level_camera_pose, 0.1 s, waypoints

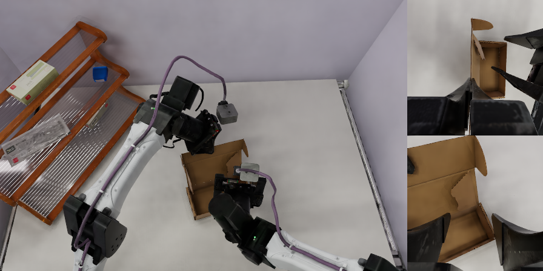R 103 799 278, 10 33 94, 99 -1 -10, 75. L 30 741 346, 71 71 5, 28 -21 -94, 1. Camera 918, 1 89 46, 100 -1 0
R526700320510533594599499490075 L507685336571571505528479406001

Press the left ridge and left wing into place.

R527702319514534593599496487076 L507685337570571506528479406000
